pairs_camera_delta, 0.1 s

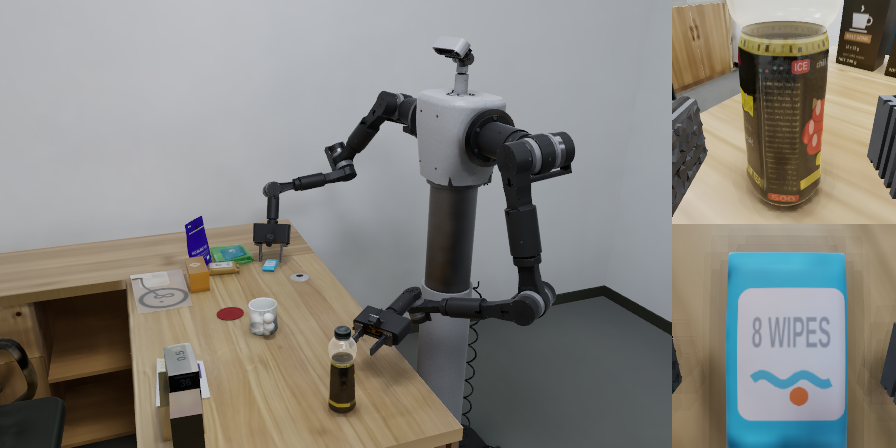R -260 139 2377, -4 100 -8, -99 -3 12, 73. L 71 324 1592, -56 41 -72, -82 -20 53, 59. Camera 983, 0 -94 -34

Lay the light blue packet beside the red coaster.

R: position x=+1 y=+11 z=+3 rotation rx=-0.1 ry=-0.2 rz=+0.2 grip=-1 | L: position x=+0 y=+0 z=+0 rotation rx=+0.0 ry=+0.1 rz=+0.0 grip=-1
